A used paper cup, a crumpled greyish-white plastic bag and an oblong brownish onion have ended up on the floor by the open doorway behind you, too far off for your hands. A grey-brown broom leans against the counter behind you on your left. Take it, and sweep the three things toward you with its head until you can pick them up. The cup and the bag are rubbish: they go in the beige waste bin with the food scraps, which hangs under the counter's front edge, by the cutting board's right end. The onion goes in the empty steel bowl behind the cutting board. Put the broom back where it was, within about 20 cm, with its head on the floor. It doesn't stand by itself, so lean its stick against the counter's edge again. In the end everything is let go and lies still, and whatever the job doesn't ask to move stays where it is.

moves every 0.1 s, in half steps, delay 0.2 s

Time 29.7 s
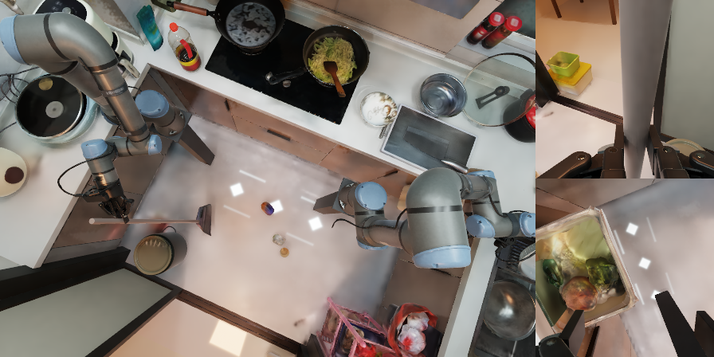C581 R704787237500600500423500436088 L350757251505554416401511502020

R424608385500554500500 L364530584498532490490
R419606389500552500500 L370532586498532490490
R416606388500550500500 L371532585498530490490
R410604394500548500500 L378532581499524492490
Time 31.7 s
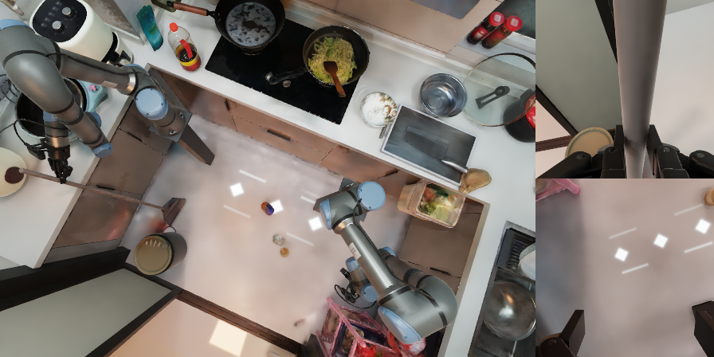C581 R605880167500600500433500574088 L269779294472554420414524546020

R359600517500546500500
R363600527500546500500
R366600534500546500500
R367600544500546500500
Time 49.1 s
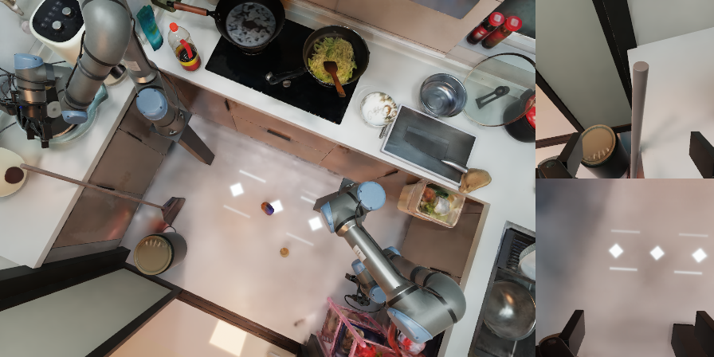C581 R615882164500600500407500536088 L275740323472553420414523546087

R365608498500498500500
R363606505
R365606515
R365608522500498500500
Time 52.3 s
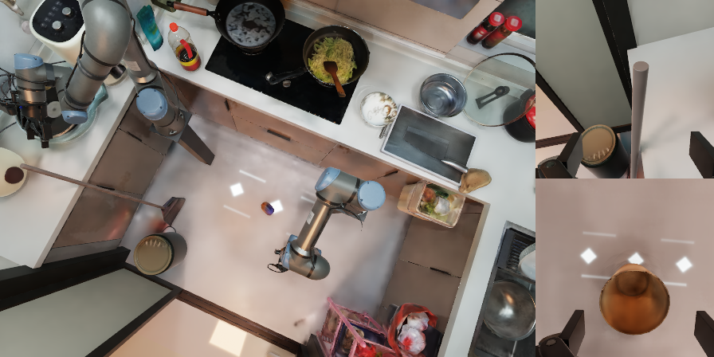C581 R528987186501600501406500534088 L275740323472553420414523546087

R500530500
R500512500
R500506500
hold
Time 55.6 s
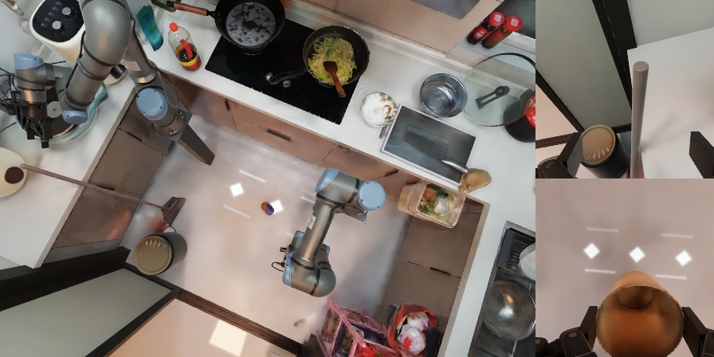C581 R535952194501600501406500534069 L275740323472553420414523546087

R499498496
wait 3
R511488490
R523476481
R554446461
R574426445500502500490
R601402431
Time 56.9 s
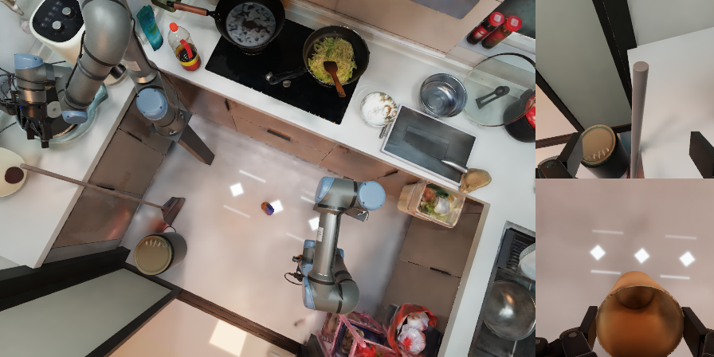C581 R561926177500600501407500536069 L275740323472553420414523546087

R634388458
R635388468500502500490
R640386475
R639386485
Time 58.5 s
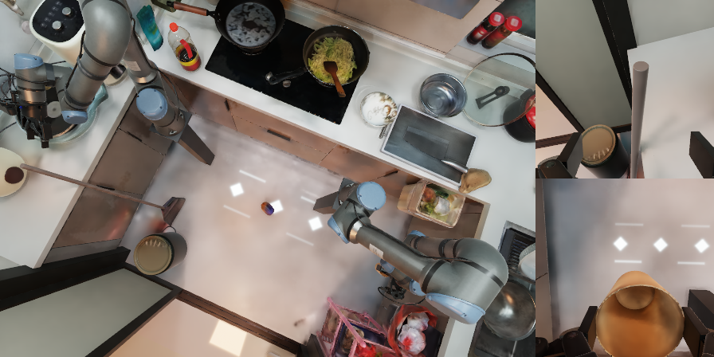C581 R657846184500600500408500539069 L275740323472553420414523546087

R608388592
R600390600
R595390604500502500490
R588402613
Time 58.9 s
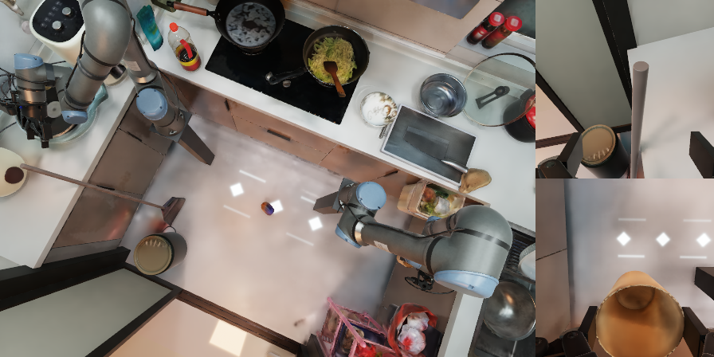C581 R677825200499600500408499540069 L275740323472553420414523546087

R581414622
R570438634
R565452638
R560468642
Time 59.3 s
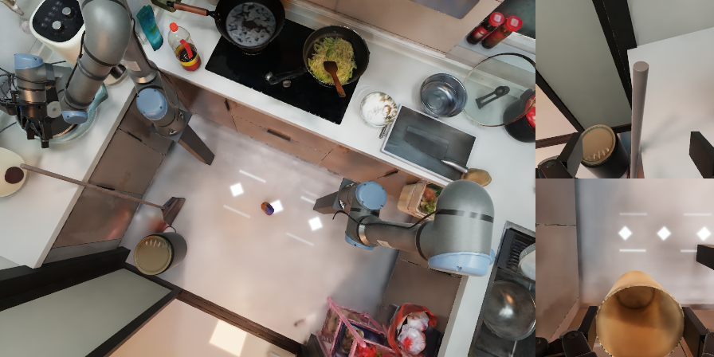C581 R692809222500600500409500541069 L275740323472553420414523546087

R560472640
R556492629
R550508618
R536536587
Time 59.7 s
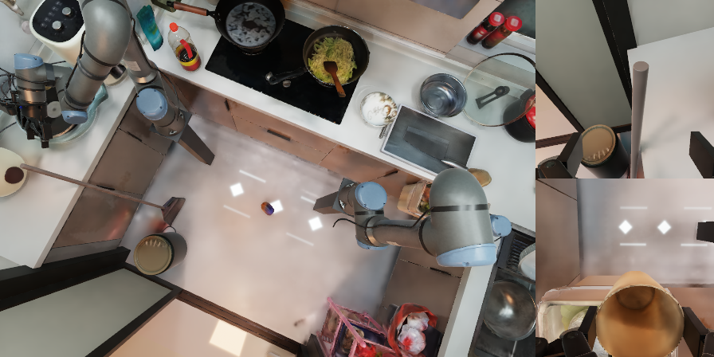C581 R703804247500600500409500541069 L275740323472553420414523546087

R528550564
R516560532
R507560519
R499560504
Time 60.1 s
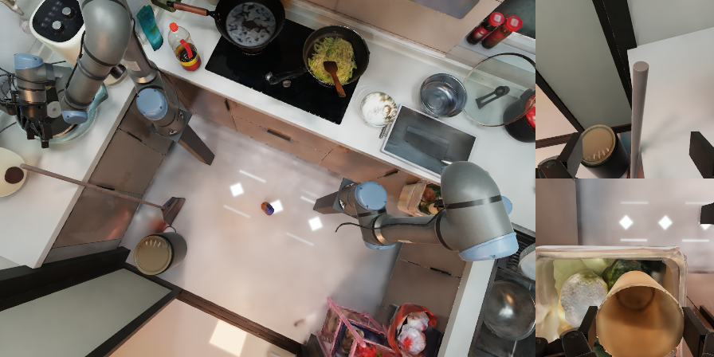C581 R709811261500600500409500541069 L275740323472553420414523546087

R498560501
R498558501
R498558501
R496552499
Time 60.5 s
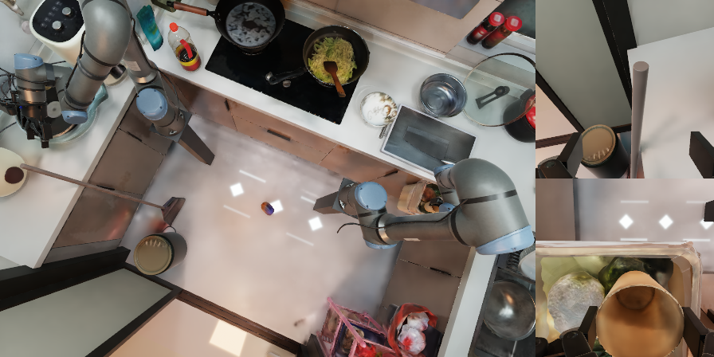C581 R710822261500600500409500541069 L275740323472553420414523546087

R497550499
R497536499
R497526499
R498510501
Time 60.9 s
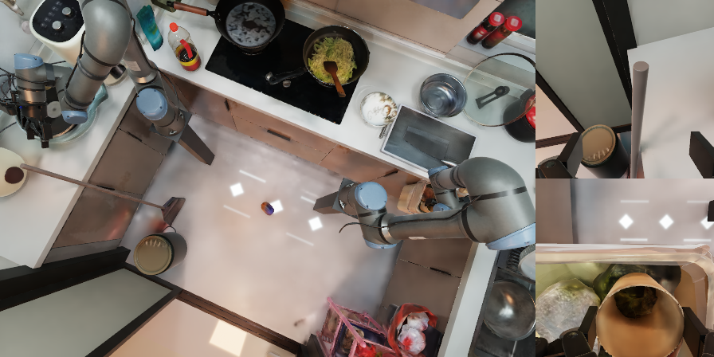C581 R709830261500600500409500541069 L275740323472553420414523546087

R497506499
hold
hold
hold
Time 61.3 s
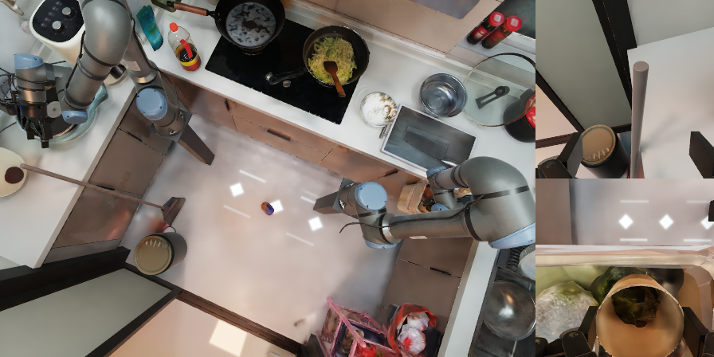C581 R709832261500600500409500541069 L275740323472553420414523546087

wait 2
R500502500498502501514
R500500500498502501514
R500500500500500500514
R501498502500498500510
R503490501
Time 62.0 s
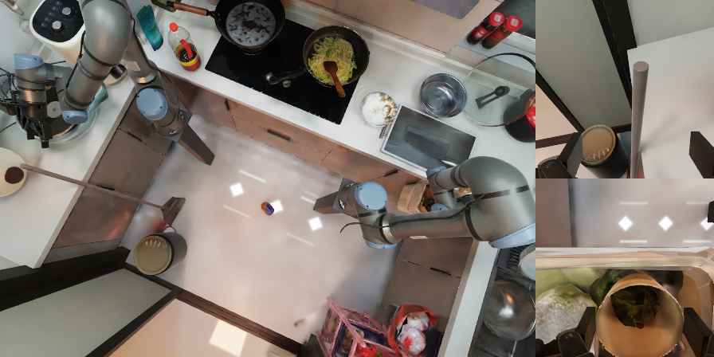C581 R709832261499600500409500541082 L275740323472553420414523546087

R500482500
R502458499
R502440499
R503412501502500499505
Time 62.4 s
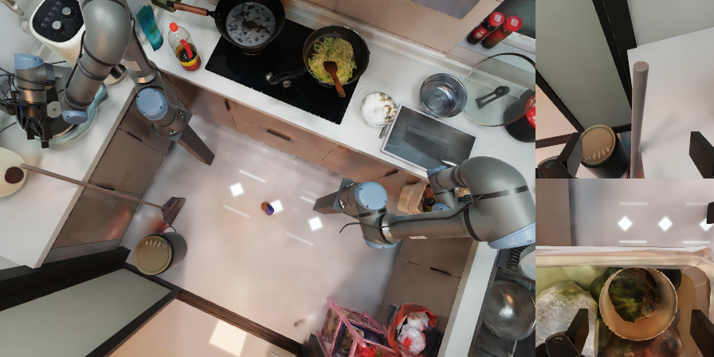C581 R709829261499600499409499541082 L275740323472553420414523546087

R503398501502500499505
R503388501502500499505
R502388499
R502414499
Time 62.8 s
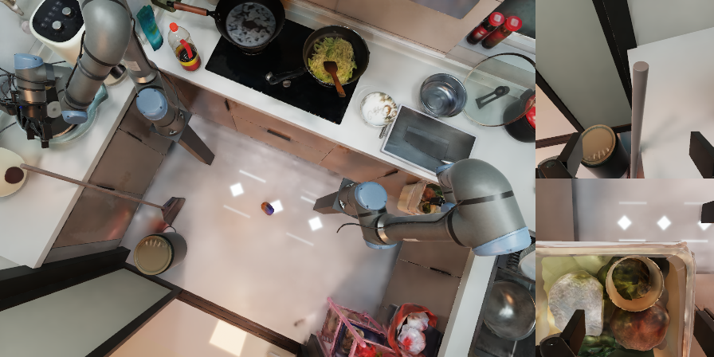C581 R709812261499600500409499541087 L275740323472553420414523546087

R502438499
R500474500
R502486499
hold
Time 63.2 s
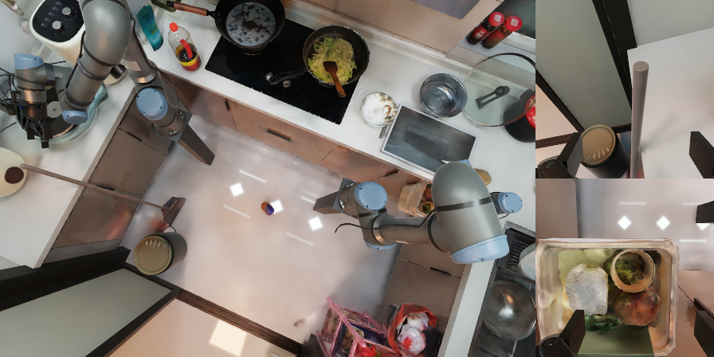C581 R709799261499600500409499541087 L275740323472553420414523546087

hold
R494504479
R490506455
R471516398
R455524359
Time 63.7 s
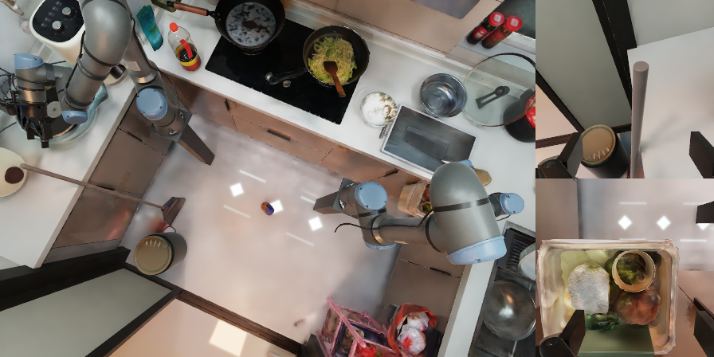C581 R708800258500600500409499541087 L275740323472553420414523546087

R430534325497502499500
R418536321497504499500
R403546329500522500500
R401554340500538500500
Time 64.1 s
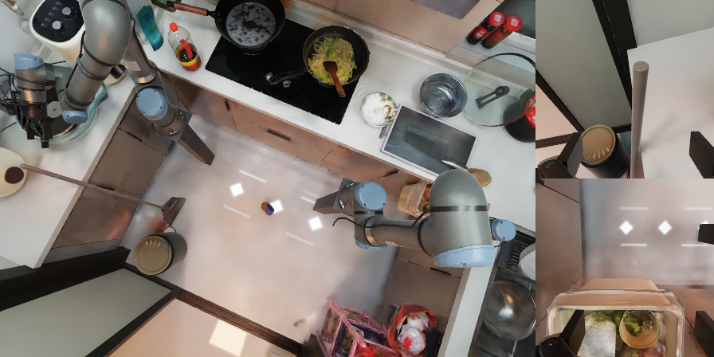C581 R698805229500600499409501542087 L275740323472553420414523546087

R395572359500564500500
R395582370500580500500
R385590384501592502500
R382588392500594500500
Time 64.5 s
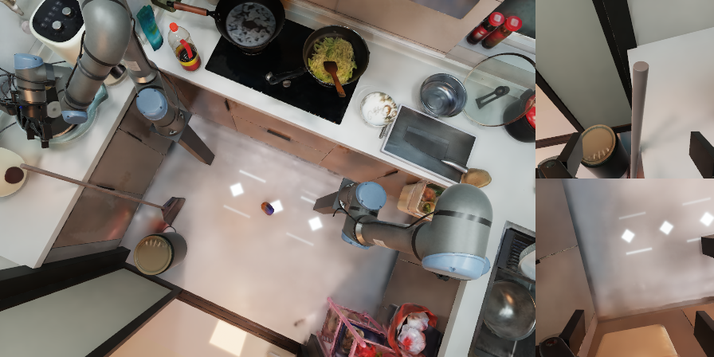C581 R679816202500600499429501570087 L275740323472553420414523546087

R373588402500594500500
R366590408500594500500
R358590420501594502500
R354590428501596502500
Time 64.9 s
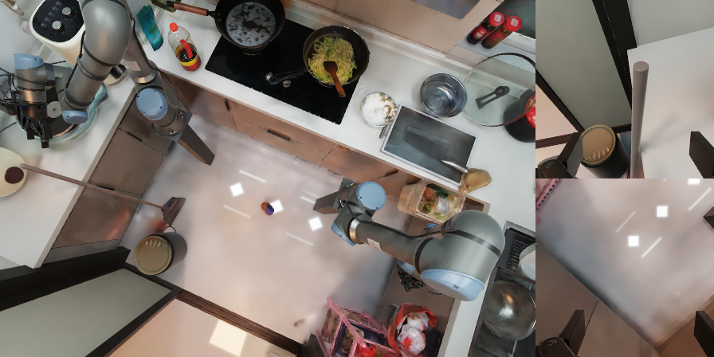C581 R657832183500600499481501598087 L275740323472553420414523546087

R352588439500596500500
R349588447500594500500
R345588461500594500500
R342590468500594500500
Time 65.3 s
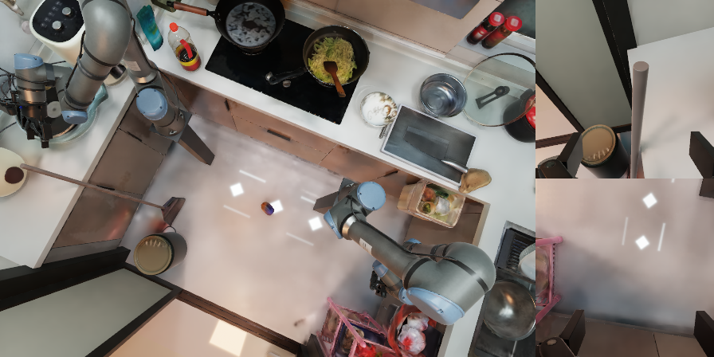C581 R630849171499600500541500591087 L275740323472553420414523546087

R339590484500594500500
R340590492500594500500
R341588507500594500500
R340588516500596500500
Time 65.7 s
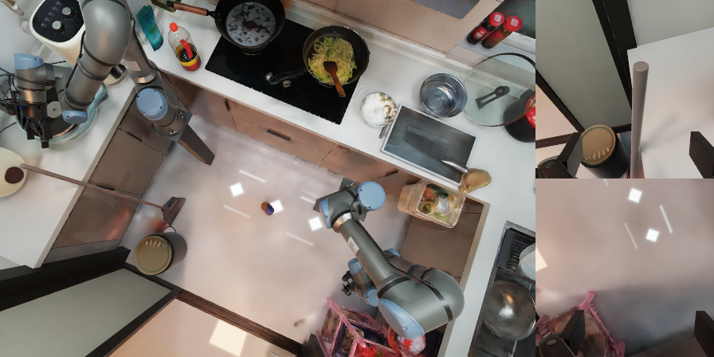C581 R601865167499600500585500552087 L275740323472553420414523546087

R341588530500596500500
R344590538500596500500
R348590551500594500500
R351590559500594500500
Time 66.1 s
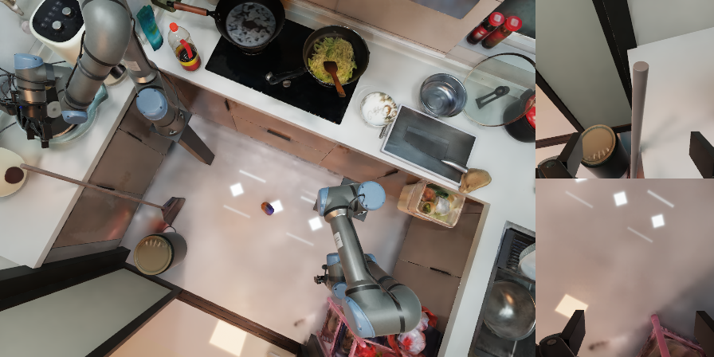C581 R572881171499600500600501493087 L275740323472553420414523546087

R357588574500594500500
R359588581500594500500
R368588593500594500500
R374590599499594498500
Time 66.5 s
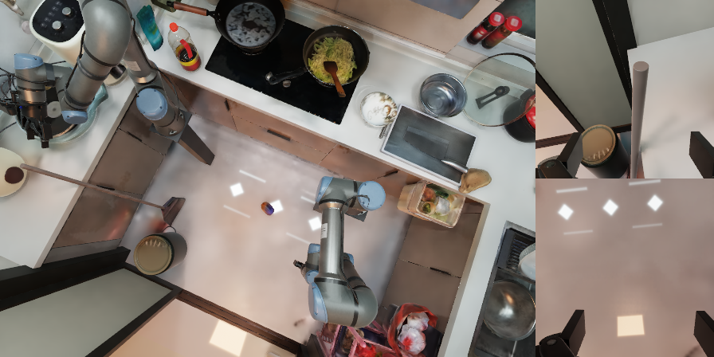C581 R545897183500600500578501438087 L275740323472553420414523546087

R383590611499594498500
R388590618500594500500
R399588626500594500500
R405588630500596500500
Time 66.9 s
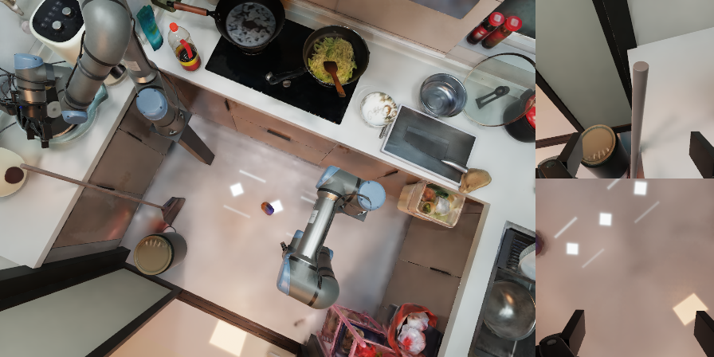C581 R522914203500600500529500404087 L275740323472553420414523546087

R417588639500596500500
R425590644502594499500
R438590652502594499500
R446590656500594500500
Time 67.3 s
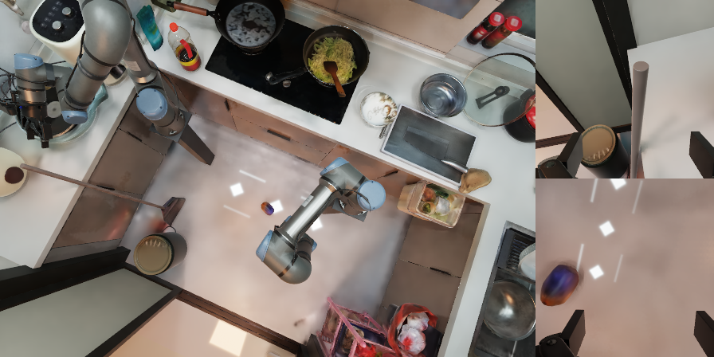C581 R506930227500600500469500405087 L275740323472553420414523546087

R461590657500594500500
R470590656500592500500
R482600630499576498500
R489610604500562500500
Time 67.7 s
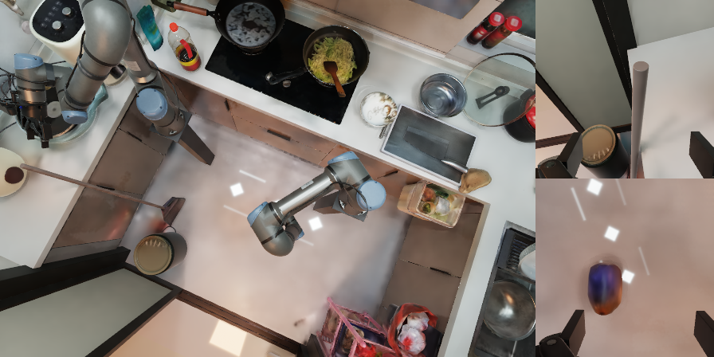C581 R497946255500600500421500439087 L275740323472553420414523546087

R498622558500534500500
R502626529500516500500
R503598508
R503568503
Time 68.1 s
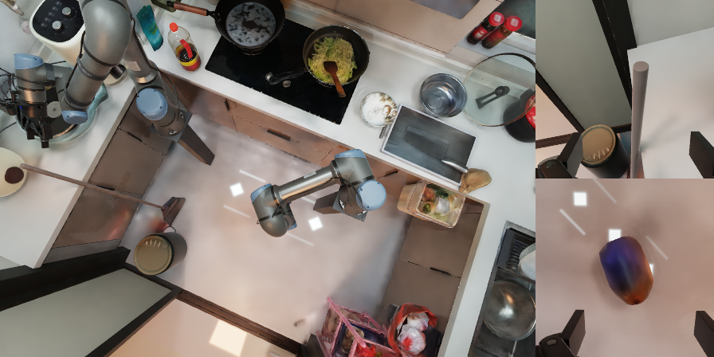C581 R495967269500600500407500463087 L275740323472553420414523546087

R503530503
R503514501
R504502501
hold
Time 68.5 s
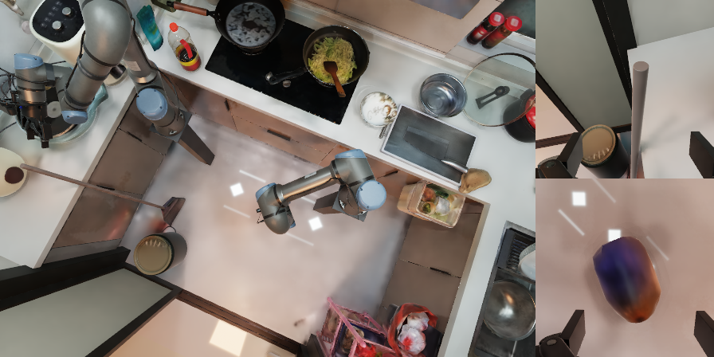C581 R496976269500600499407500463087 L275740323472553420414523546087

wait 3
R502506499502490499500
R504512499502480499500
R505526496502458499500
R509536495500444500500
R507550495500448500500
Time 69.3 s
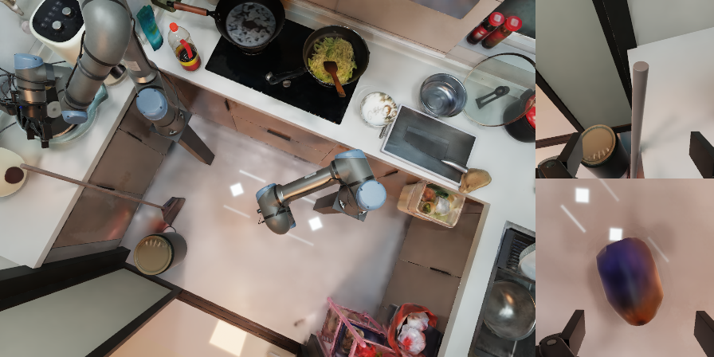C581 R497979269501600500415501448087 L275740323472553420414523546087

R506556498500464500500
R501562497500484500500
R500564500500494500500
R500564500
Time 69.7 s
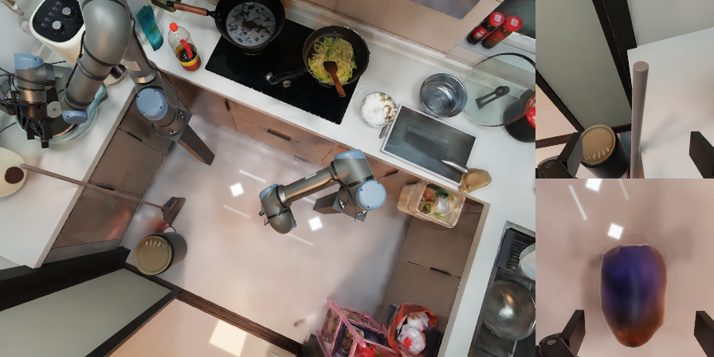C581 R498988268500600500427500431087 L275740323472553420414523546087

R500560500
R500546500
R500532500
R500514500
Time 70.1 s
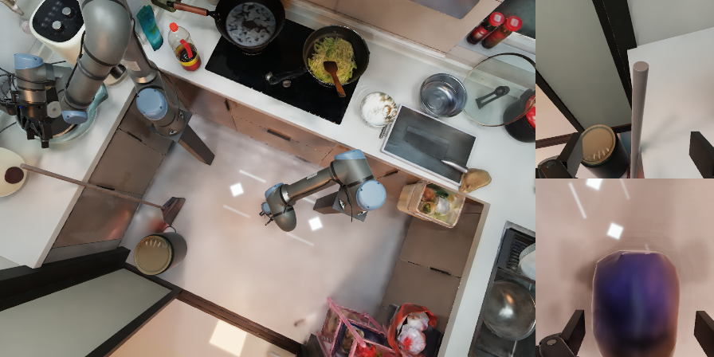C581 R498999268500600500427500431087 L275740323472553420414523546087

R500506500
hold
hold
R498500501500500500460
